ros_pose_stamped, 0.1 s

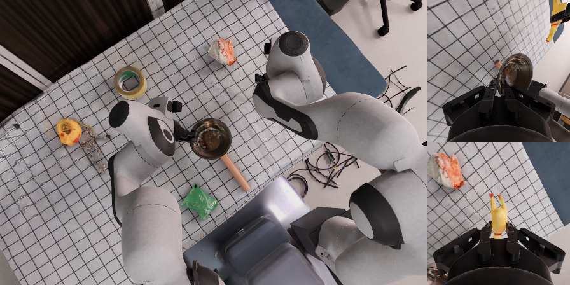R 533 -302 115, -1 -1 -100, -52 -85 1, 33. L 515 12 121, -27 -38 -88, -49 -73 47, 10. Camera 315 41 1268, 13 -7 -99, -50 -86 0
right_pose: {position: {x: 0.5331, y: -0.3023, z: 0.1148}, orientation: {x: 0.963, y: -0.270, z: -0.002, w: 0.005}}
right_gripper: {position: 0.0329}
left_pose: {position: {x: 0.5150, y: 0.0124, z: 0.1210}, orientation: {x: 0.928, y: -0.284, z: -0.077, w: 0.230}}
left_gripper: {position: 0.0097}

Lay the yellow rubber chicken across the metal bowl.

right_pose: {position: {x: 0.5330, y: -0.3013, z: 0.1151}, orientation: {x: 0.963, y: -0.270, z: -0.001, w: 0.001}}
right_gripper: {position: 0.0000}
left_pose: {position: {x: 0.5710, y: -0.0703, z: 0.1115}, orientation: {x: 0.931, y: -0.275, z: -0.067, w: 0.232}}
left_gripper: {position: 0.0001}
